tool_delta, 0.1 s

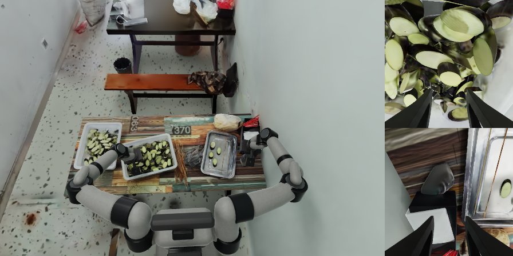R 324 1126 506, 1 100 9, -98 0 20, 35. L -327 1207 491, -7 98 16, -94 -1 -33, 38. Camera 1310, 1 86 51, 100 -1 0

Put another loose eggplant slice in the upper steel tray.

R500500500500500500501 L508501513501500500501
